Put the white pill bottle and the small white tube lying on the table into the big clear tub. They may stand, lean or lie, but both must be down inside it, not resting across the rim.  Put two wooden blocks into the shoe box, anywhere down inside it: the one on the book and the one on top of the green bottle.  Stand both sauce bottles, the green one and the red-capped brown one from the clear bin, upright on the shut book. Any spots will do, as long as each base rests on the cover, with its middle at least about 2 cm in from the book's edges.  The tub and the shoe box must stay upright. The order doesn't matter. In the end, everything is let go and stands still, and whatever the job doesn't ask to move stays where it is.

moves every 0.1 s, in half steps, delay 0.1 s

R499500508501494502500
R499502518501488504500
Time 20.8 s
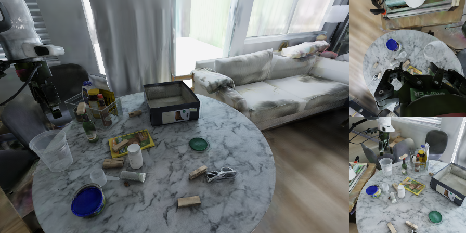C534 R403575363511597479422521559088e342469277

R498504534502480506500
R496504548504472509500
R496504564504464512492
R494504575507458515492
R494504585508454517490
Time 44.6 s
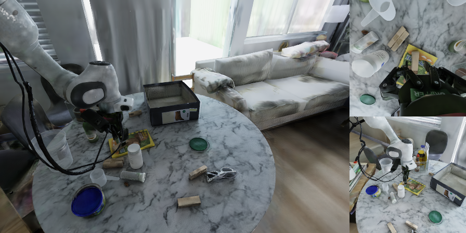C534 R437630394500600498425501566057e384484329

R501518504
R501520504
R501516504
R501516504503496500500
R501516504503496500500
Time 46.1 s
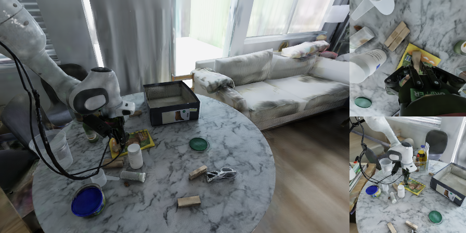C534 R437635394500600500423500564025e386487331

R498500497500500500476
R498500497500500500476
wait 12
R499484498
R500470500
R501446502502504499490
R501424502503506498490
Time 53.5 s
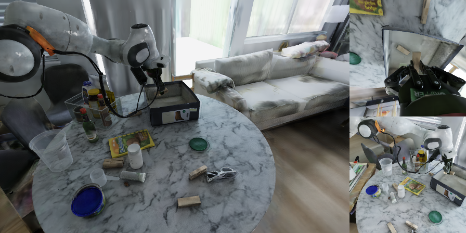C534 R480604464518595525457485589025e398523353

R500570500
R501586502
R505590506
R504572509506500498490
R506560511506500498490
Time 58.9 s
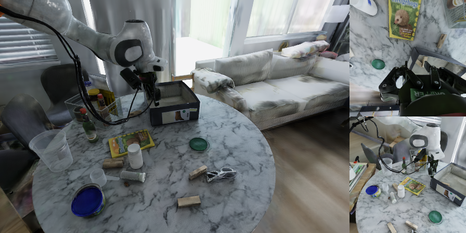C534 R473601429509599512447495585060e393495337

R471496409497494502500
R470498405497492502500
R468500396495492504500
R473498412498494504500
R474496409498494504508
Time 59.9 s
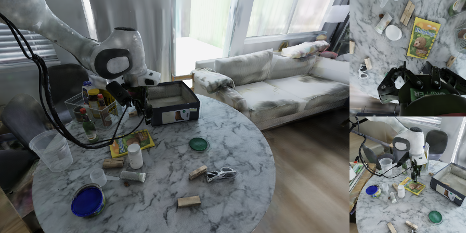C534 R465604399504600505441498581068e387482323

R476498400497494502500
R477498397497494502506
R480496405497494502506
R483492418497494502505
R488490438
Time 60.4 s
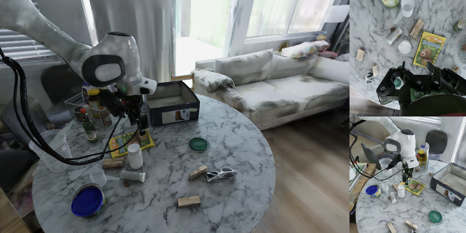C534 R461606384501600501438500579074e384478317

R491490449
R493492455
R496492458500498500500
R498492461
R501492464
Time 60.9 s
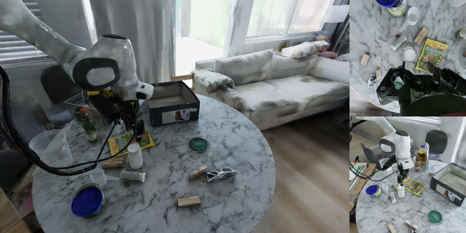C534 R459607376500600500437500578074e382476313

R501490472
R502490473
R502490473502498499500
R504490472
R505490476
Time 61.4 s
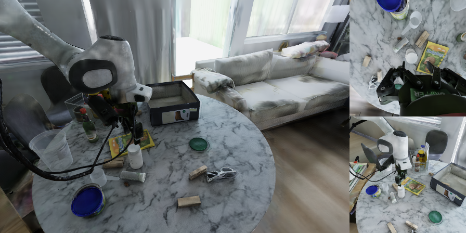C534 R458607373499600499436500577074e381475312

R505490481
R506488485
R507488487
R507490490
R502492493
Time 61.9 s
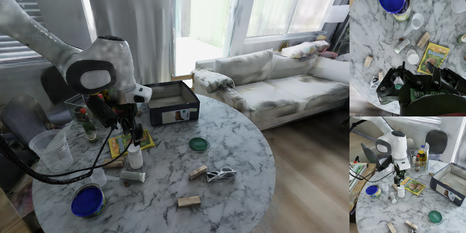C534 R458606371500600500436500577074e381474311

hold
hold
hold
R500502503
R500502503
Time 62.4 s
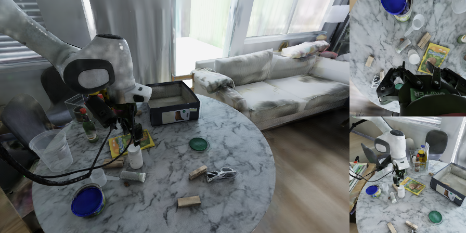C534 R458605370500600500436500577074e380474310

R501502504
R501502504
R501502504
R501502504
R501502504
R501502504
R500502503
R501502504
R500502503
R500502503
R500502503
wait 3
R502520503
R502534503
R502536503
R501538502
R500534500
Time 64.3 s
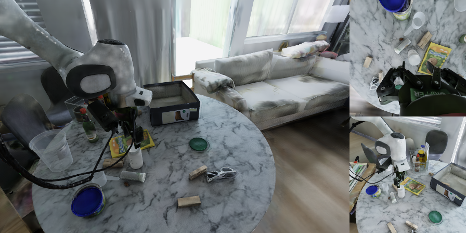C534 R459609370500600500436500577074e382475312

R500530500
R500526500
R498522501
R498514501
R500514500
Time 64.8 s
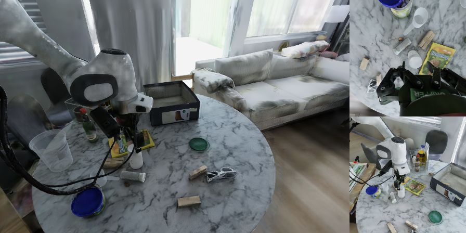C534 R459615371500600500436500577074e384477314

R500514500
R500516500
R499512498
R499508498
hold
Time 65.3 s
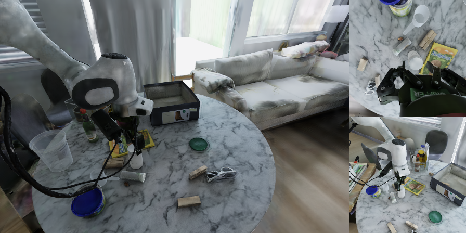C534 R459617371500600500436500577074e385478315

hold
R500498500500500500460
R499498498500500500460
R499498498500500500460
R499498498500500500460
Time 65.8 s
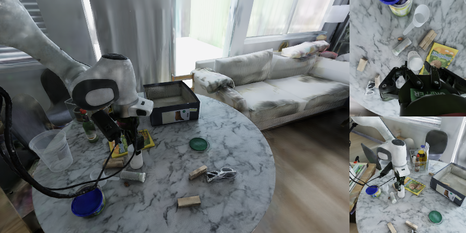C534 R459618371500600500436500577056e386478316

R499498498500500500460
R499498498500500500460
R499498498500500500460
R499498498500500500460
hold
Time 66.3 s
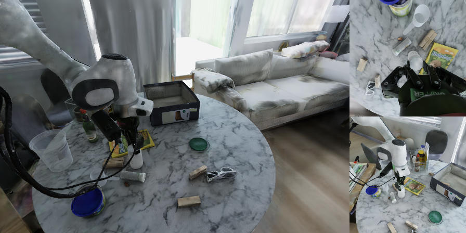C534 R459618371500600500436500577047e385478315

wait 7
R499482498500498500490
R500466500500496500490
R499444498500488500490
R495430496500482503490
R487416493498474504490
R483410491498470504490
R471404492498462504490
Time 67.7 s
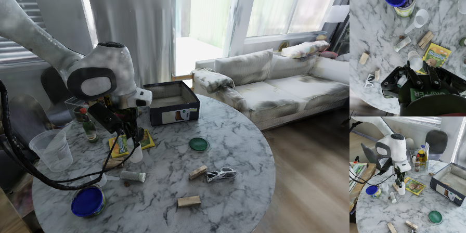C534 R459608372500600502429499570047e381475311

R464400492498456504490
R446404491498452504490
R434408490500450503490
R416420489500448503490
R403428488500448503490
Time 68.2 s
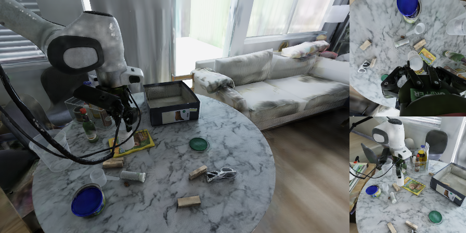C534 R452592372499600503412498547047e371470303

R394444490500452503490
R390456491500454503490
R401466492500462503490
R401472492501464502490
R400474494502466503490
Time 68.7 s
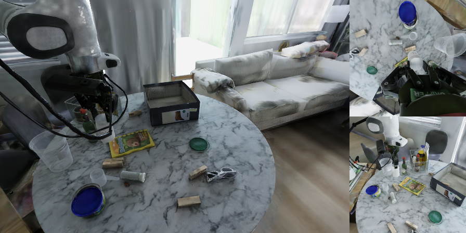C534 R435583372498600502402497520047e359467293

R401476495502466503490
R396476496502466503490
R395474497502464503490
R399474496502466503490
R398474498502466503490
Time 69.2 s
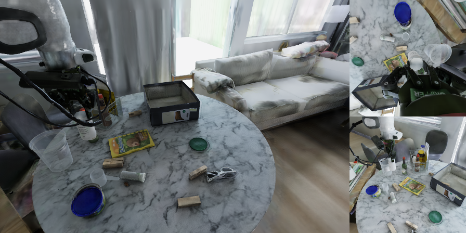C534 R418580372497600503400497497047e350467284

R396474496502464503490
R399474496502466503490
R398474498505466504490
R398472498505464504490
R410474498504468502490
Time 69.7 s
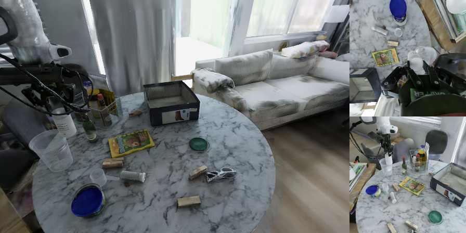C534 R401577372496600503403497475047e344469275

R412476497502470503490
R418478497502472503490
R432482499502476503490
R442490499502478503490
R449498499502478503490
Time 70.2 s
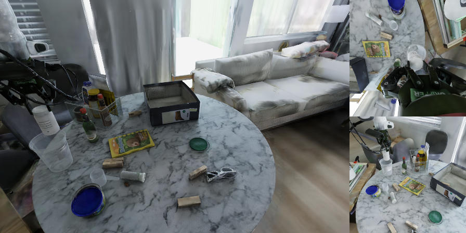C534 R387574372496600504409498458047e341471267

R456502498501480504490
R466508501501482504490
R474510502502484503490
R479510506504486505490
R483510511505488504490
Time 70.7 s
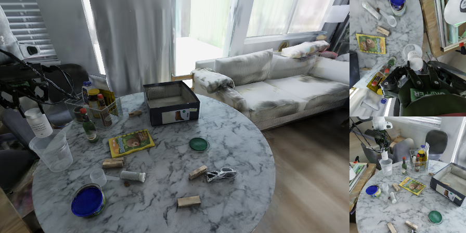C534 R382577371495600503415497448047e341472264

R487512513505490504490
R490512513505492504490
R491510514505494504490
R491504514505496504490
R492500516
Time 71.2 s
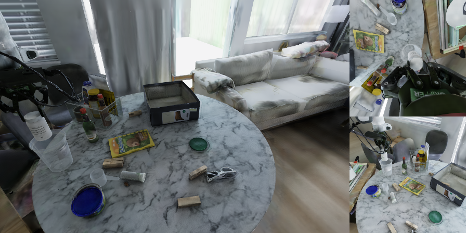C534 R380579370495600503417497444047e341472264

R492498516
R494496515
R494496515
R495496514
R497498510
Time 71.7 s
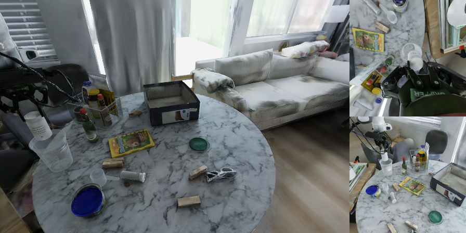C534 R380579371494600504418497443047e342472264

R499500508
R501500504
R501500504
R502498503
R502496503
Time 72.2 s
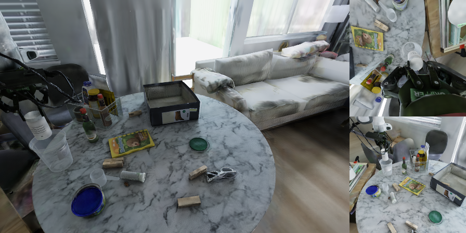C534 R379580372493600505418497443047e343472264

R501496502
hold
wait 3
R499516498
R499534498
R499556498
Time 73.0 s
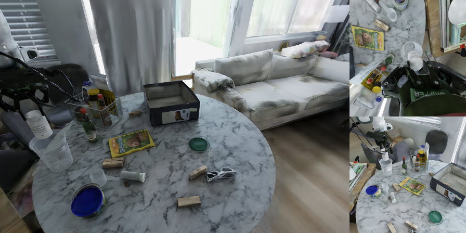C534 R380580373493600505418497443047e344471265

R500576500
R498588497
R496590498
R495590496
R496588498
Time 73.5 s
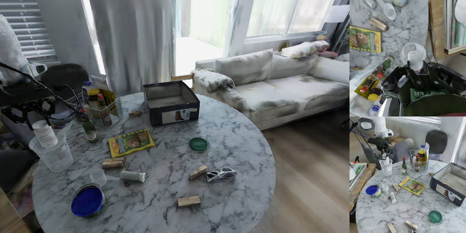C534 R380592373492600504418496443047e347469273

R495584496
R495578496
R495562496
R494552499
R494544499
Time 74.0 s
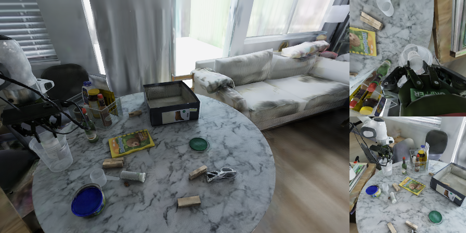C534 R380605373492600504418496443047e352467284

R493538498
R495526496
R492522496
R493520498
R492520499
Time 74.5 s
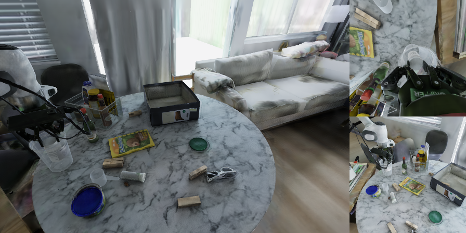C534 R380611373492600504418496443047e354467290

R489520498
R489522498
R489518498
R490512497
R492508496
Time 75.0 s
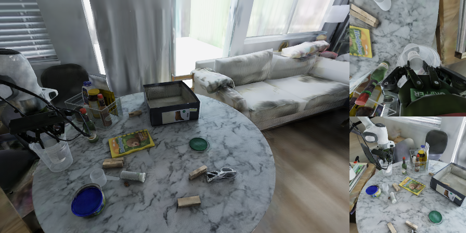C534 R379614374492600504418496443047e356467293

R495504496
R495502496
R495502496502498499514
R494502495502498499509
R495502494502500499509
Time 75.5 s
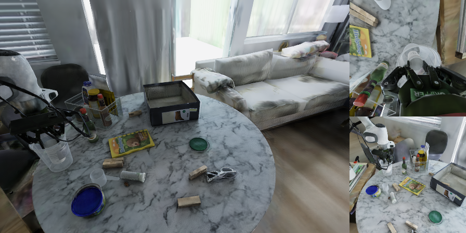C534 R378614374492600504418496443050e356467294

R496500495
R499498496
hold
R500496500
R500496500
R500496500
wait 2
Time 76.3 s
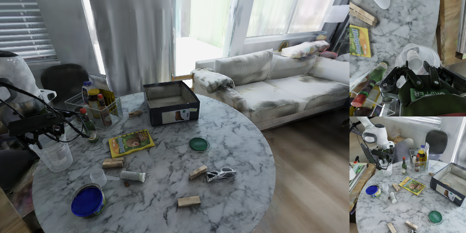C534 R378615374493600505418497443056e356467294

hold
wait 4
R503484498
R503466498
R505444494
R506426491
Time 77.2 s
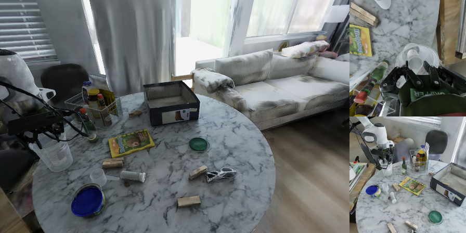C534 R378613374493600506418497443056e355467291

R508420491
R511418494
R516412501495506496500
R520406507494508495500
R531408524492510493500
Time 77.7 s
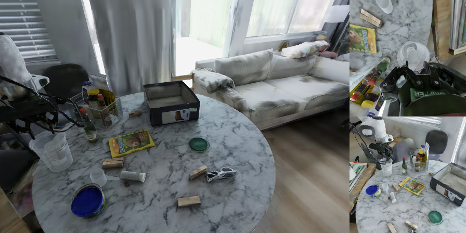C534 R378600374492599507417497444056e350468278

R539412538491512492500
R550432555490512493500
R558452569488512494500
R553474560486510495500
R558496569486510495500
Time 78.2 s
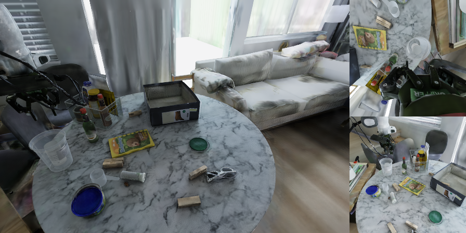C534 R383585382496600507414500449056e348468276

R561510577485510497500
R561516580488508497500
R561518580488508497500
R557520575488508497500
R553518566488508497500
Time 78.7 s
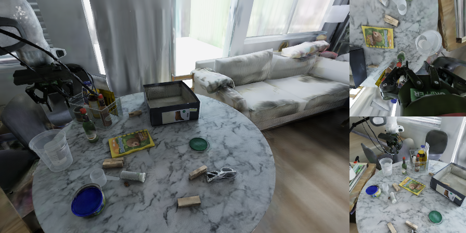C534 R390584393498600505411500454056e353467289

R544516552489506498500
R540514542490504497500
R537512535490504497500
R533512530490504497500
R532512526490504497500
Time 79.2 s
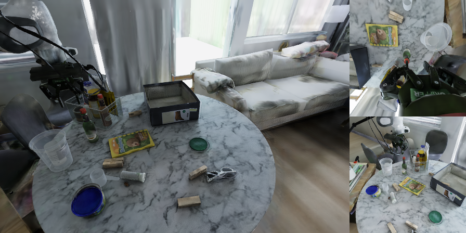C534 R395585402498600504410500456056e358468298

R530512523490502497500
R528512517490502497500
R527512515490502497500
R528512517490502497500
R527510515490502497500
